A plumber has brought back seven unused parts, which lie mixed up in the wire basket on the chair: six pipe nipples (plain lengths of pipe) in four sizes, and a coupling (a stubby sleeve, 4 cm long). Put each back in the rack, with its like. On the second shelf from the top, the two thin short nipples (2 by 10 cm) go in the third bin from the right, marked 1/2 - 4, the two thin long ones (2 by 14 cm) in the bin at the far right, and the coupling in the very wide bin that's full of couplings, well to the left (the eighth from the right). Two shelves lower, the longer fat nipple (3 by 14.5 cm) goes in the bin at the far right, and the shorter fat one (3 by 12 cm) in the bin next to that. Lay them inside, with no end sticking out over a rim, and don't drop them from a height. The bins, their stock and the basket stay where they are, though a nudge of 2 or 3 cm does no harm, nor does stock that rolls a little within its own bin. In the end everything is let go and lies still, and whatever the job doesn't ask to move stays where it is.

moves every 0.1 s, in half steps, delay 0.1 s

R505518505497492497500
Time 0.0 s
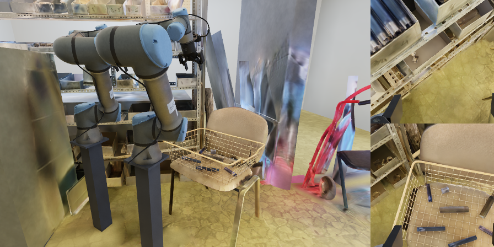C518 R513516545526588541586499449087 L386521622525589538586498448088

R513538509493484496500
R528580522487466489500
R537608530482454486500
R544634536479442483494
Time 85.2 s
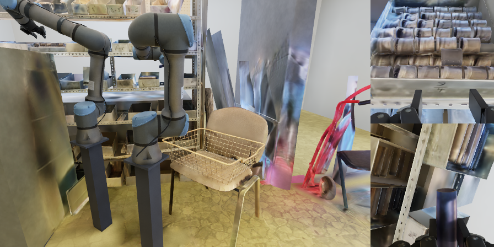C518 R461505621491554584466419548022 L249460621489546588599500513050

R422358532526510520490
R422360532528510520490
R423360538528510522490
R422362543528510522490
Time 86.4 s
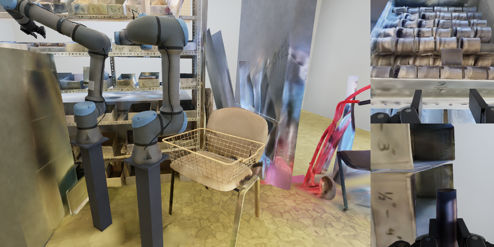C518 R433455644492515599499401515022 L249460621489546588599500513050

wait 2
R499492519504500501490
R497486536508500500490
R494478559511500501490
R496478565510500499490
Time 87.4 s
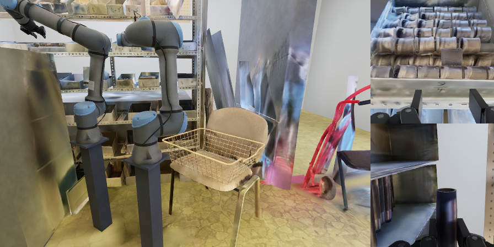C518 R432449661492506599500400506022 L249460621489546588599500513050

R492490574
R490496575
R492508574496500501490
R492514572492500500490
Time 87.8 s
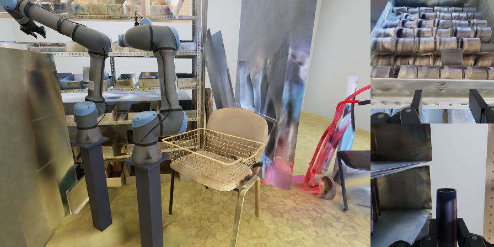C518 R430447674492504600499400504022 L249460621489546588599500513050

R492532566485500500490
R491542562479500497490
R493558547472500497490
R495560536468500498490
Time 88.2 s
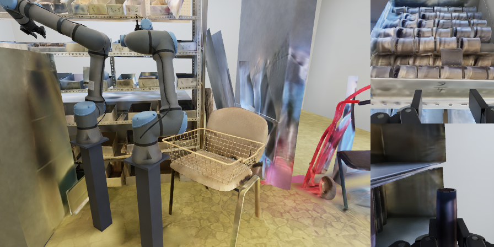C518 R429454687492516598498401516022 L249460621489546588599500513050

R497564521465500499490
R498560517464500497490
R499552511466500496490
R498546509472500497490
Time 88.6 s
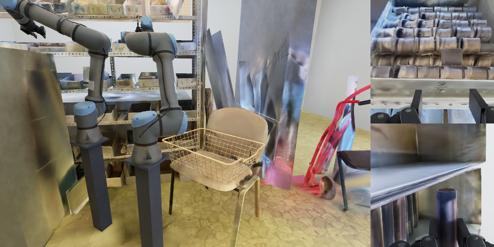C518 R428463690492535593497406535022 L249460621489546588599500513050

R499538504475500498490
R499534502479500499490
R500528502481500499490
R500526502483500498490
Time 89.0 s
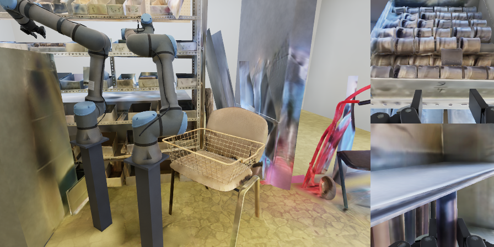C518 R428470690493549587496413549022 L249460621489546588599500513050

R501516504487500499514
R499506504494500500508
R499498502500500500508
R500496500
